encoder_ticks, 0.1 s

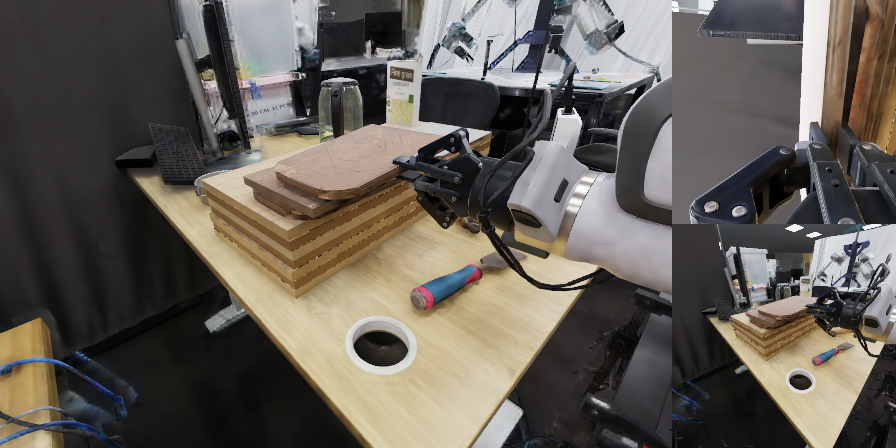R joints 5 4 32 -168 -147 98 79, 455 178 191, 100 8 -1, -1 -6 -100, 15. Camera 164 513 357, 70 -51 -50, -61 -79 -4
2105,2088,2413,135,370,3163,2948,15

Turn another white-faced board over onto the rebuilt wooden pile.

2106,2151,2408,175,365,3126,2972,0
